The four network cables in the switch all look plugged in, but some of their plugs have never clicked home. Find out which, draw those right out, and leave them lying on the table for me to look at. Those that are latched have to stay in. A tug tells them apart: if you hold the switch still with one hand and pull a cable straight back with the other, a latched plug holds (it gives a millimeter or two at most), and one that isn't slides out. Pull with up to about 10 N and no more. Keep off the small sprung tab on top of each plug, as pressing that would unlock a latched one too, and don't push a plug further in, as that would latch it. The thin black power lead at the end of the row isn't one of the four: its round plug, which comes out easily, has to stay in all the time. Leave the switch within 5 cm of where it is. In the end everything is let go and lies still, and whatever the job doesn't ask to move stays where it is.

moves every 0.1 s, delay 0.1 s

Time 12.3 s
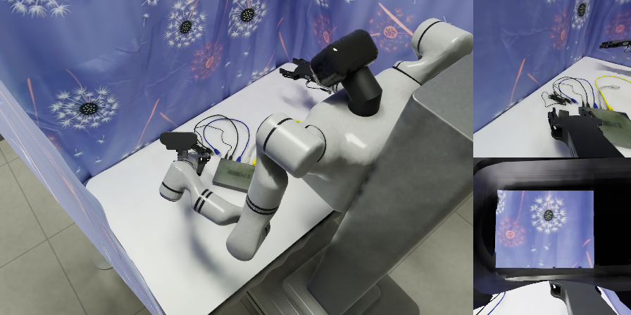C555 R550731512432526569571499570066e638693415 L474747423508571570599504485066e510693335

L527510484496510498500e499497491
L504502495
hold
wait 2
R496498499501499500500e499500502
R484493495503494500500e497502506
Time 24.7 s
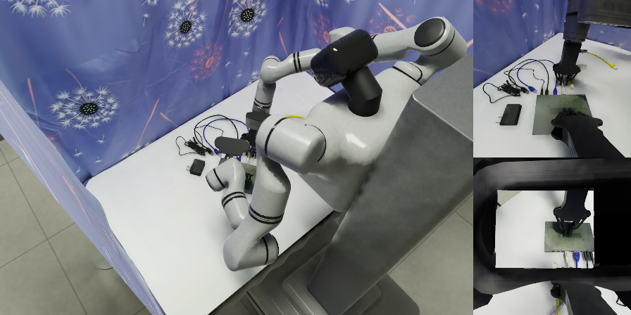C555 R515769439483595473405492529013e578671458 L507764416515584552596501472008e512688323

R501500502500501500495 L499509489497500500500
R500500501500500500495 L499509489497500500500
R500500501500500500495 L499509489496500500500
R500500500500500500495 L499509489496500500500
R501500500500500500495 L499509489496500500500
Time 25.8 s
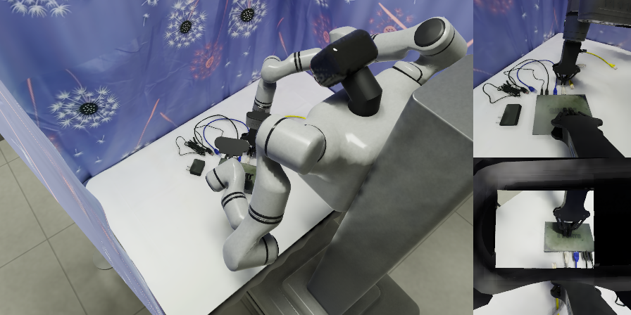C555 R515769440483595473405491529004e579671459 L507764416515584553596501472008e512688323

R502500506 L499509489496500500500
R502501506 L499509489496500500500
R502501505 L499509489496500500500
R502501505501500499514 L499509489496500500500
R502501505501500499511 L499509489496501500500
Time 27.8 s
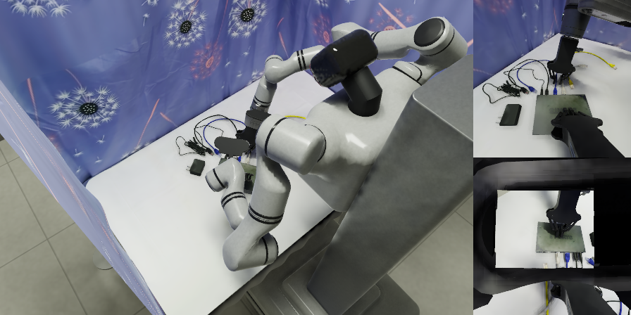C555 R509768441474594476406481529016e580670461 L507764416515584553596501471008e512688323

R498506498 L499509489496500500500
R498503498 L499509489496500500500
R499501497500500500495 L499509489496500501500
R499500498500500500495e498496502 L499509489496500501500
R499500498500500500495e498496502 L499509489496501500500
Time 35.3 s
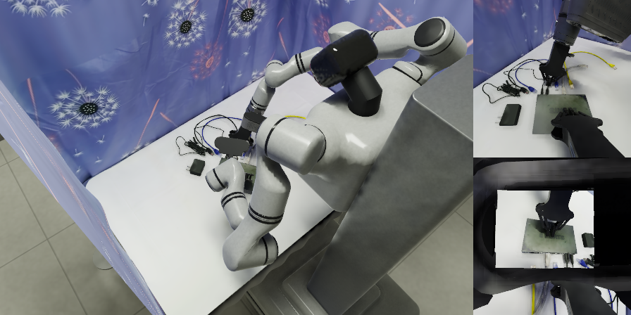C555 R501769443464590478409470529003e579669461 L507764416515584552596500471008e512688323

R501501504 L499509489496500501500
R502501504 L499509489496500501500
R501501504 L499509489496500500500
R501501504 L499509489496500500500
R501501504 L499509489496500500500
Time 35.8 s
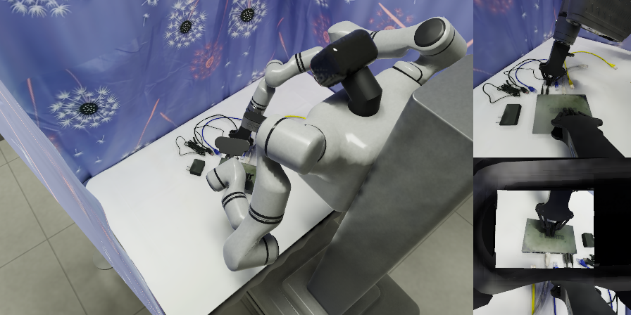C555 R501769443464591478409470529003e579669461 L507764416515584552596501472008e512688323

R501501503 L499509489497501500500
R501501502 L499509489497501500500
L498509489496500500500
L498509489496500500500
L498509489496500500500
L498509489496500500500
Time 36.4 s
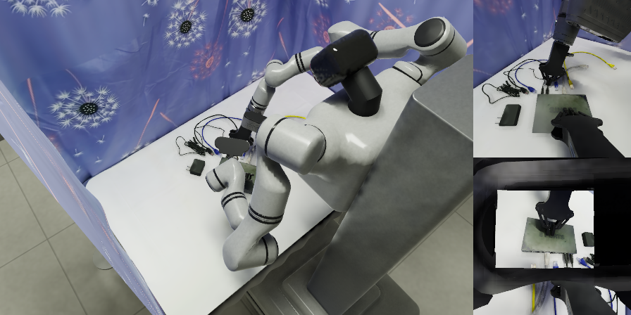C555 R501769444464591479409471529003e579669462 L508764416515584553596500471008e512688322

L498509489496500501500
L498509489496500501500
L498509489496500501500
L498509489496500500500
L498509489496500500500
R500499500500500500514 L498509489496500500500
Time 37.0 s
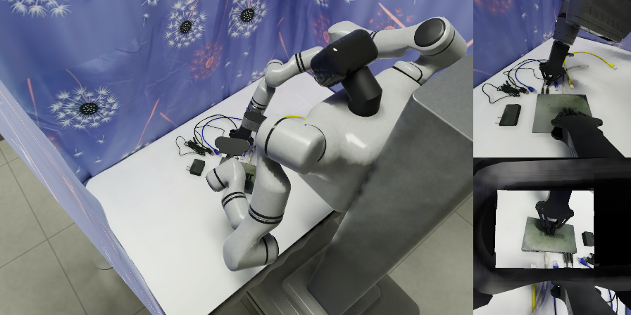C555 R501769444464591479409471529003e579669462 L508764417515584552596501471008e512688323

R500499500500500500511 L498509489496500500500
R499499498500500500507 L498509489496500500500
R499499495 L498509489496500501500
R499499496 L498509489496500501500
R499500497 L498509489496500501500
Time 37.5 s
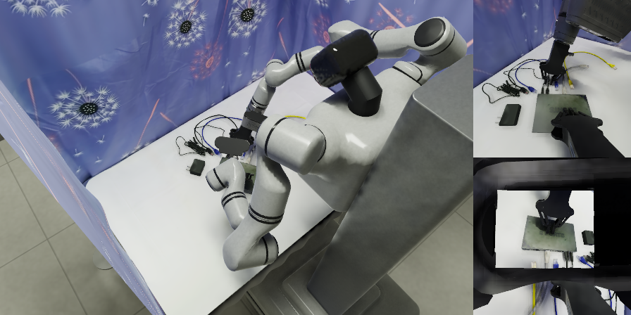C555 R502769445464591480409471529014e579669462 L508764417515584552596500472008e512688323

R499491498 L499504494497500500500
R499482499 L500498500497500500500
R500476505500500500516 L498486503497501500530
R502475510501500500516 L495475507499501501530
R503474513501500500540 L492470509500501501540
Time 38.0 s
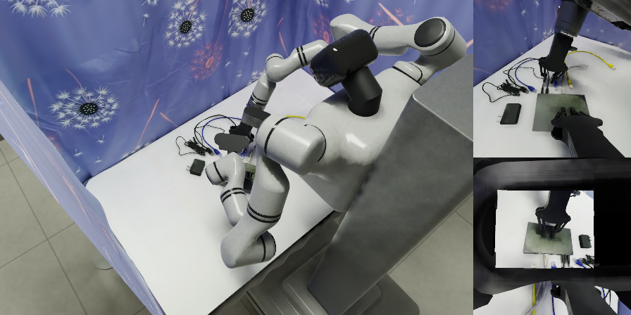C555 R502762443464591478409471529023e580666465 L507760417515586549596499472026e510689325

R503473515501500500537 L493472507500501501532
R501483511500501500526 L495483505500501501522
R499493506500501500508 L498495502500501500508
hold
hold
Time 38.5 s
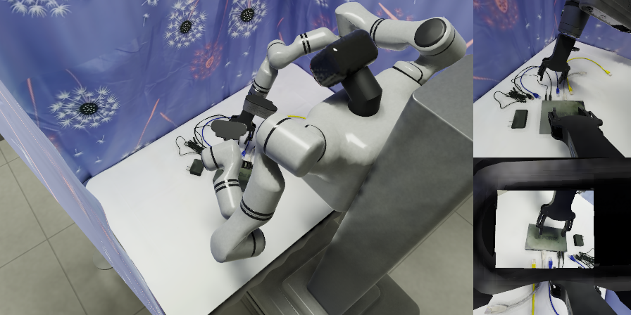C555 R503754447464591479409471529064e582661470 L506752419516586549596499471065e505688327

hold
hold
hold
hold
hold
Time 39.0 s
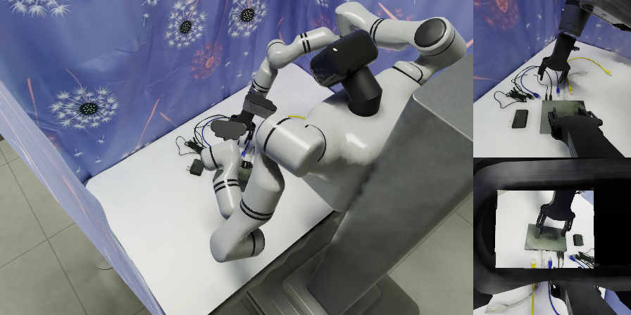C555 R502754447464591479409471529064e582661470 L505752419516586549596499471065e505688327

hold
hold
hold
hold
hold
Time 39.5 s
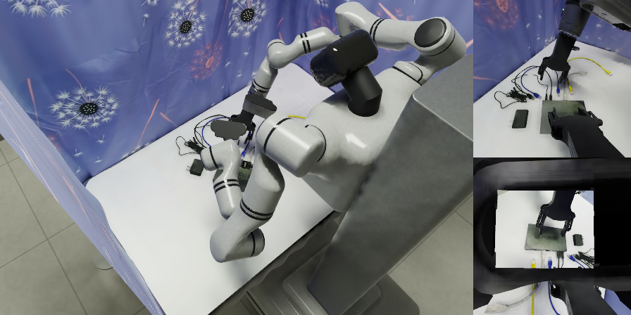C555 R502754447464591479409471529064e582660470 L505752419515586549596499471065e505688327

hold
hold
hold
hold
hold
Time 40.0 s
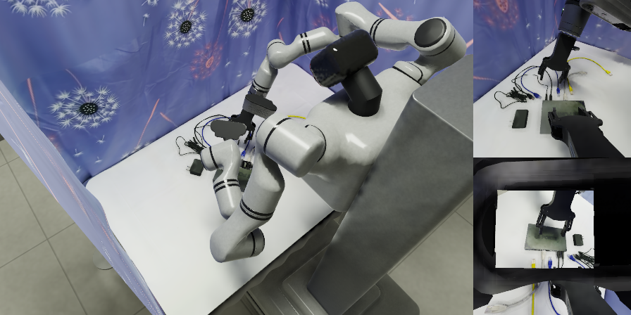C555 R502754447464591479409471529064e582660470 L505752419515586549596499471065e505688327

done
